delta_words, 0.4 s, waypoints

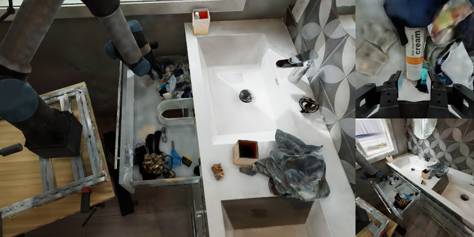R -109 979 747, 32 91 -26, 92 -37 -15, 35. Camera 794, 0 89 45, 100 0 0

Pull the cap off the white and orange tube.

R right 14 down 43 near 12 tipaway 0 close 1
